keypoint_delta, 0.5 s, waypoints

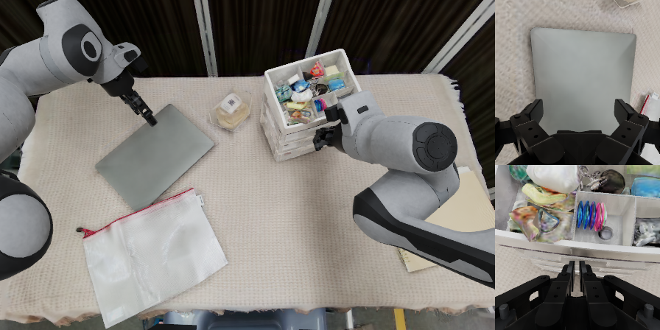R 190 655 319, -23 85 48, 90 -1 44, 8. L -287 736 408, 30 91 -28, 66 -41 -63, 85. Camera 831, 0 94 34, 100 0 0

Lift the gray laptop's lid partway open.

R508486467469507470540507506 L465543476498502503503498497
